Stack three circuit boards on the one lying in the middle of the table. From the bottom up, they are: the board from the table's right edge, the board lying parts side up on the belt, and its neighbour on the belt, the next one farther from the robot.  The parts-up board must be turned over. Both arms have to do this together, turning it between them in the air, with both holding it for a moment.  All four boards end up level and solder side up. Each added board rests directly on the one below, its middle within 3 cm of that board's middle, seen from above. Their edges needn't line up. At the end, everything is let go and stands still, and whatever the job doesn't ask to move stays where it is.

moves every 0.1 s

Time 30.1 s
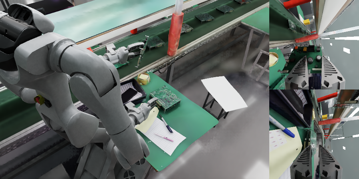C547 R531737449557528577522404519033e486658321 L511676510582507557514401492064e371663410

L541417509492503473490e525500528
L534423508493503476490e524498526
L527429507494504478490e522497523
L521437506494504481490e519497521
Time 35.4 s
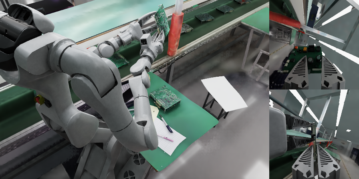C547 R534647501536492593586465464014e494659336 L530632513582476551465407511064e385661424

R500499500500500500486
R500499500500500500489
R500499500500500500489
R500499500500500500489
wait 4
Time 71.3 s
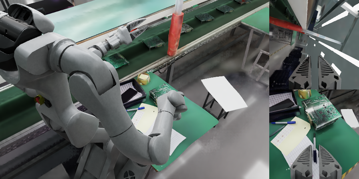C547 R546748419502593536599493513029e501653322 L514638511582475551465407511032e372663418

R499492496
R500494493
R501493490
R501492487
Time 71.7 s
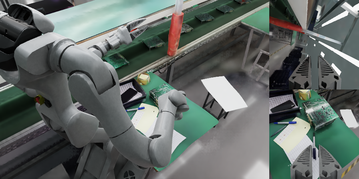C547 R547744417502593536599493513029e502651319 L514638511582475551465407511032e372663418

R500492486
R499492486
R499492487
R500492487
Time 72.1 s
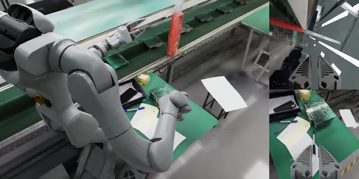C547 R548741413502593536599493513029e502650315 L514638511582475551465407511032e372663418

R500493488
R499497492
R497500496
R498500499
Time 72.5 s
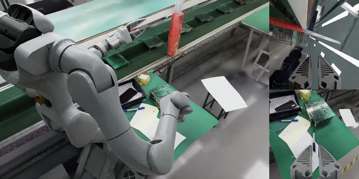C547 R548739409502594535599493513029e502648313 L514638511582475551465407511032e372663418

hold
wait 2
L503529504497496503500e507501492
L509581505493490509500e520503477
L511595498491490511500e524502472
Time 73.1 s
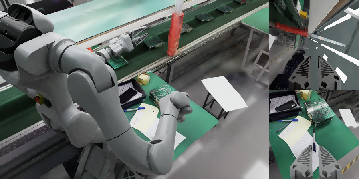C547 R548739409502594535599493513029e502648313 L516656512580484558472405513032e376663414

L507554495494495506500e514501483
L502513498
hold
hold
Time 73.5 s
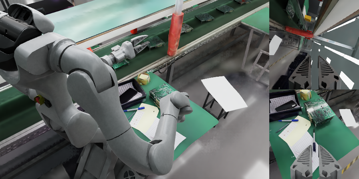C547 R548739409502594535599493513029e502648313 L517665511578489561474405516032e379663411

hold
L497507506500498501500e501500501
L490526523498495505500e505500504
L479549544496490509500e510499509
L468570558494486513500e514498513
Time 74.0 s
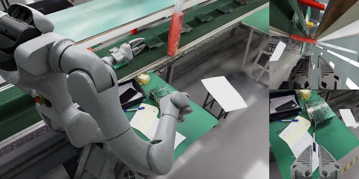C547 R548739409502594535599493513029e502648313 L510680523572498569482403517032e381663413

L457585563493483516500e518498516
L448592560491482518500e521496517
L444594549490482517500e522495518
L444592534489483517500e522494518
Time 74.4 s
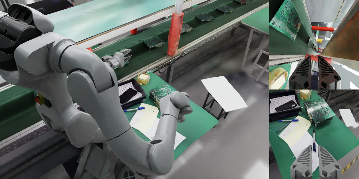C547 R548739409502594535599493513029e502648313 L489714543553521582499403525032e387662418

L450583518488485516500e521494517
L458572505489488514500e520494515
L468559496490491511500e517494512
L480541492492494507500e513495509
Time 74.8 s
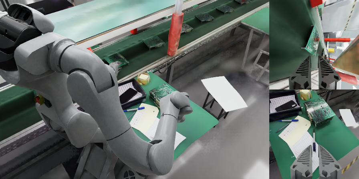C547 R548739409502594535599493513029e502648313 L470745546531543585513410541032e394660424

L491522494495497504500e508497506
L497508498e504498503
hold
hold
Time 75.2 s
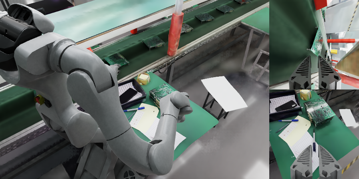C547 R548739409502594535599493513029e502648313 L467751544527548584515412545032e396659425

hold
hold
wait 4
L500504502
L499508504
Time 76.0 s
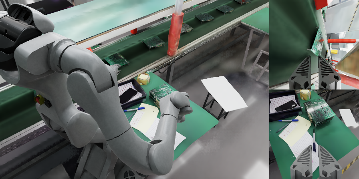C547 R548739409502594535599493513029e502648313 L467752545527548583515412546032e396659426

L494506506
L488501507
L486500506
L489503501e487502503
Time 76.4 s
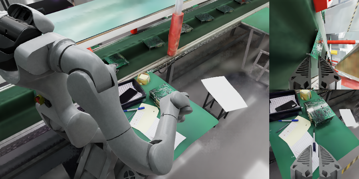C547 R548739409502594535599493513029e502648313 L464752548527547584514412545032e394659428

L489503501e487502504
L480504505
L480503505
L484504503
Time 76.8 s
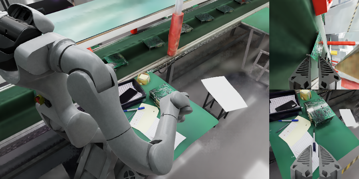C547 R548739409502594535599493513029e502648313 L459752550527547584515412545032e390660428

L485504503
L485504503
L484504503
L484503503e486501504
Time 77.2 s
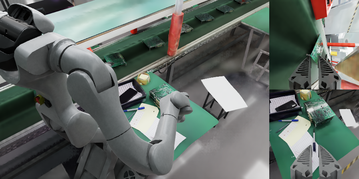C547 R548739409502594535599493513029e502648313 L454752552527547584514412545032e386661428

L484504503e486500504
L481503505
L483503504
L485503503
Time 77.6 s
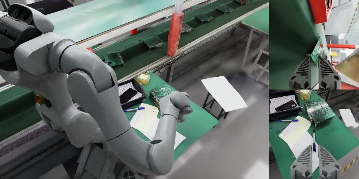C547 R548739409502594535599493513029e502648313 L448752554527547584515412545032e382661429

L484503504
L485504504
L486504503
L486503503
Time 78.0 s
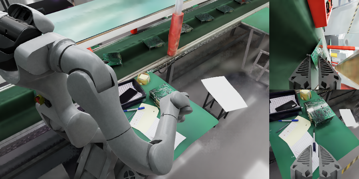C547 R548739409502594535599493513029e502648313 L443752556527547584515412545032e379661429

L484503503
L484503503
L484503503
L486503503
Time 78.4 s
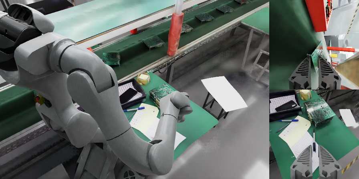C547 R548739409502594535599493513029e502648313 L437752558527547584515412545032e376661429

L490503496
L495503489
L497504487
L498504487
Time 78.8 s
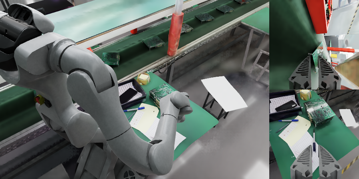C547 R548739409502594535599493513029e502648313 L435752556527547584515412545032e374662426

L499503488
L499503488
L499503490
L499500489
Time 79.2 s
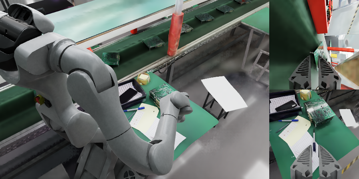C547 R548739409502594535599493513029e502648313 L435752553527547584514412545032e372662423

L500497486
L500495484
L500495483
L500497487
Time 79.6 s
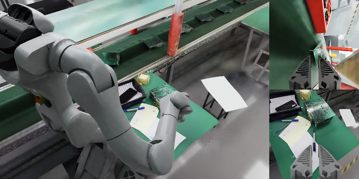C547 R548739409502594535599493513029e502648313 L435749548527547584514412545032e371663417

L500501492
L500502496
L500502497
L500502497
L500502497
L500502498
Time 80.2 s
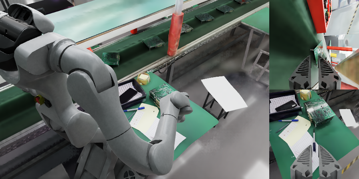C547 R548739409502594535599493513029e502648313 L435749547527548584514412545032e371663416

L500502498
hold
L502501501500498499500e506500502
L509500507500492497500e521500508
L519496512500486495500e537499516
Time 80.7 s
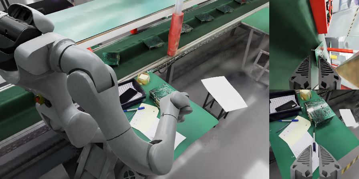C547 R548739409502594535599493513029e502648313 L435750547524548585512412546032e373663417

L527493511499485495500e546496519
L527491508499486496500e544493518
L523492504499491497500e532494513
L513494503500496498500e515497506
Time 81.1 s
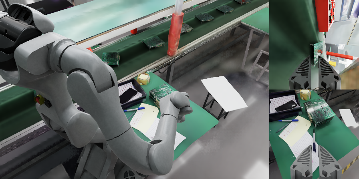C547 R548739409502594535599493513029e502648313 L444749549510549587499413549032e389661423

L504496503
L499498502
L499499502
L499499502
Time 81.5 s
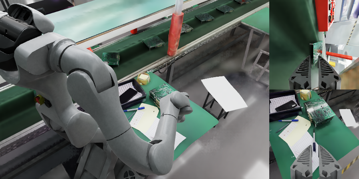C547 R548739409502594535599493513029e502648313 L445748550510548587498413549032e390661424

hold
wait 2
L500503505
L500508509
L502509512
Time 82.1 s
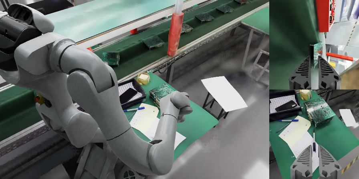C547 R548739409502594535599493513029e502648313 L444751552509548587498413549032e391660427

L504506511
L504503512
L503501512
L503500513
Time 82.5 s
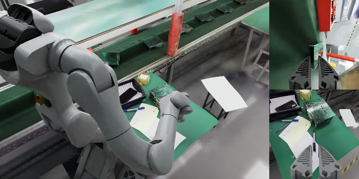C547 R548739409502594535599493513029e502648313 L444752556509548587498413549032e393658434

L502500513e500493520
L502500513e500492520
L497499515
L499500513
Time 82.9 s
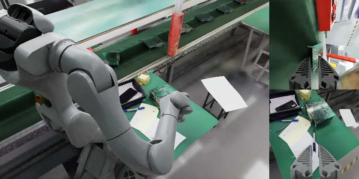C547 R548739409502594535599493513029e502648313 L444753560509548587498413549032e394655440

L503499513
L502493510501501500500
L503486507503501500500
L501485504504501500500
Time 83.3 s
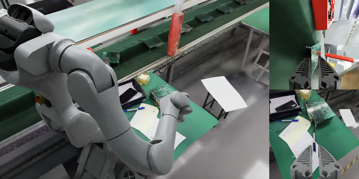C547 R548739409502594535599493513029e502648313 L445749564510546588497411546032e395654443

L499487501504500501500
L500491500503500501500
L501491501503501501500
L501488504504501501500
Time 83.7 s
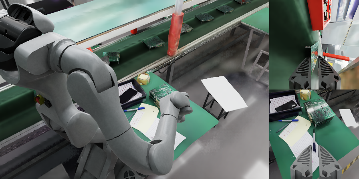C547 R548739409502594535599493513029e502648313 L445745565510542590498410543032e394655440

L499486505504500501500
L499485505504500501500
L501488503503501500500
L501494500e495500502
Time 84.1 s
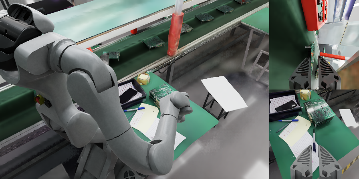C547 R548739409502594535599493513029e502648313 L444740567509538592498408539032e393656439

Le496499503
L493501501501500502468
L497502499500500501468
L500500500500500500487
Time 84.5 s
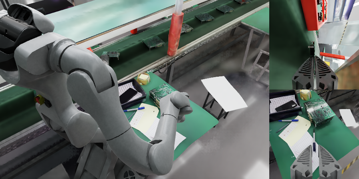C547 R548739409502594535599493513029e502648313 L445740566510538592498408538005e392656440

hold
hold
hold
L500495498
L500490496
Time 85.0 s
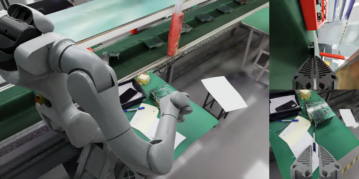C547 R548739409502594535599493513029e502648313 L445739566510538592498408538004e391656439

L500487495
L499485495
L499484496
L498489497
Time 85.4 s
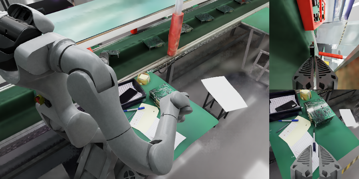C547 R548739409502594535599493513029e502648313 L445733565510538592498408539004e388659434

L499496499
L499499499
L500499500
L500498501
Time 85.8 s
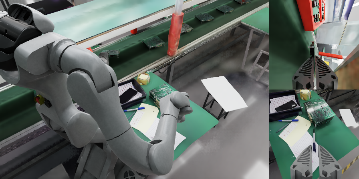C547 R548739409502594535599493513029e502648313 L445733564510538592498408539004e387659433

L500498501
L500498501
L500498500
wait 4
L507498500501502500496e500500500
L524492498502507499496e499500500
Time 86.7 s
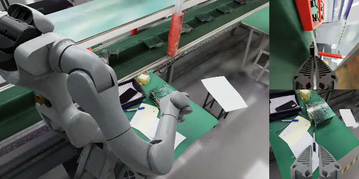C547 R548739409502594535599493513029e502648313 L446732564512537592499407537004e387659433

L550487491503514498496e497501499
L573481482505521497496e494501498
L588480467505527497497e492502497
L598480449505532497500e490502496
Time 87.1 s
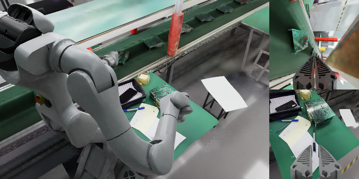C547 R548739409502594535599493513029e502648313 L478722555542528586506404528000e385659432

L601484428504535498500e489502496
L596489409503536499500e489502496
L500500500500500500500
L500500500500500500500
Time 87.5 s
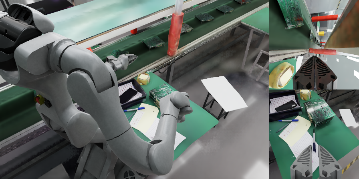C547 R548739409502594535599493513029e502648313 L500718539563524574512403522000e383660431

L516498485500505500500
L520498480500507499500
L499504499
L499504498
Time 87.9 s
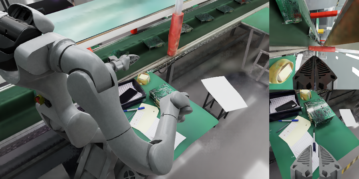C547 R548739409502594535599493513029e502648313 L504717535567523570512403520000e383660431

L500503499
L500503499
L500502499
hold
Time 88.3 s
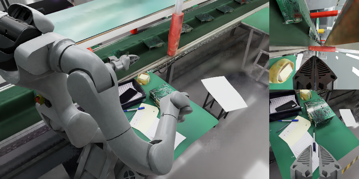C547 R548739409502594535599493513029e502648313 L504717535567523570512403521000e383660431

hold
L490505512499496502500e502500500
L462518541496487506500e509499500
L428534566492477510500e516498500
L407551562486471511500e522497500
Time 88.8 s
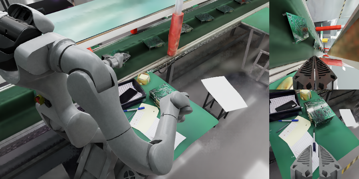C547 R548739409502594535599493513029e502648313 L481729553547536581516407533000e386660431

L407562535482472510500e524497498
L426560508482477508500e522497496
L458541494487486504500e516498497
L489515494495495501500e508499499
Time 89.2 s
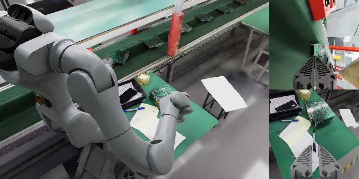C547 R548739409502594535599493513029e502648313 L455749558520556580512417555000e393659430

hold
hold
L500498502
L500498502
L500498501
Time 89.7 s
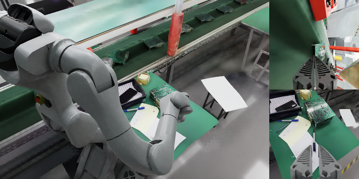C547 R548739409502594535599493513029e502648313 L454750557520557580512418555000e393659430

L500498501
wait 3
L500500500500500500526
L500500500500500500526
L500500500500500500520
hold
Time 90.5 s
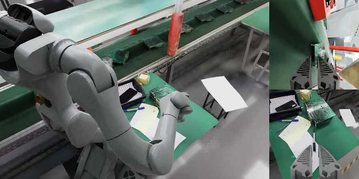C547 R548739409502594535599493513029e502648313 L454749558520556580512417555024e393659430

hold
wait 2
L500502504
L500504508
L499504509500499500500
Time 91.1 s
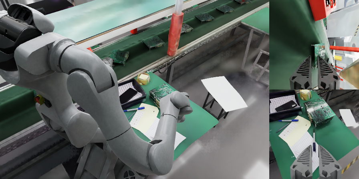C547 R548739409502594535599493513029e502648313 L454750559520556580513417555025e394658432

L500504508
L500504508
L499504508e501492520
L499503507e500493517
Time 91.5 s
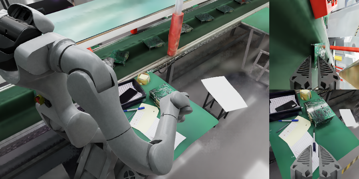C547 R548739409502594535599493513029e502648313 L456752561520556580512417555025e395656438

L495502509
L499501507
L500500507
L499501505
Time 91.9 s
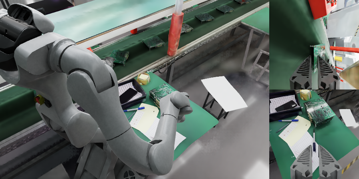C547 R548739409502594535599493513029e502648313 L455752564519556581513417555025e395654442

L500501505
L501501504
L501500505
L501501504
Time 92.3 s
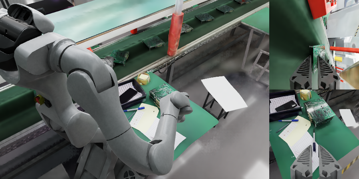C547 R548739409502594535599493513029e502648313 L455752565519556581513417555025e396652445

L501501504
L501501503
L501500503
L501501503
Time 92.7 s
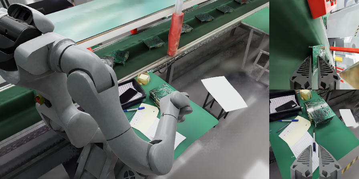C547 R548739409502594535599493513029e502648313 L455752566519556581513417555025e397651447

L501501503e503492512
L502501503
L495500506
L498500505
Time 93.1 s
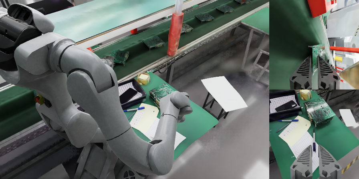C547 R548739409502594535599493513029e502648313 L456753567519556581513417555025e397648451

L499500504
L499500501499499499487
L500499499499499499487
L499501497499499500492
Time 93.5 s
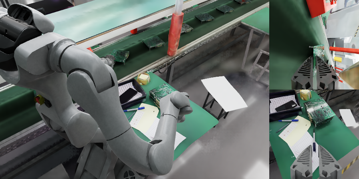C547 R548739409502594535599493513029e502648313 L456752568519556581512417555012e398648451

L499503497
L499503498
L500502499
hold
